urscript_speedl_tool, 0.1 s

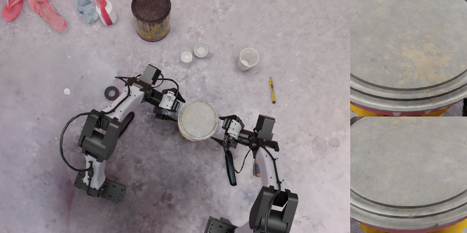R 161 1042 93, -81 47 34, 40 4 92, 85. L 7 1044 165, 80 48 -36, -39 -4 -92, 84. Camera 1291, -1 99 13, 100 1 0

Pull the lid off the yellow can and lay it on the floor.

speedl(in_tool([-0.005, 0.002, 0.000, 0.01, 0.03, -0.05]), a=5) # right
rq_move(30) # right
speedl(in_tool([-0.008, 0.002, 0.000, 0.02, 0.00, -0.02]), a=5) # left
rq_move(29) # left
